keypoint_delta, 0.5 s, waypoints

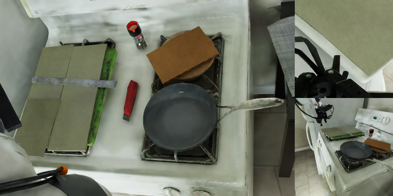R -647 777 388, -13 96 24, 46 27 -84, 73. Camera 901, -24 84 49, 96 28 0

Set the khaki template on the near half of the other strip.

R497522498565506513490499477
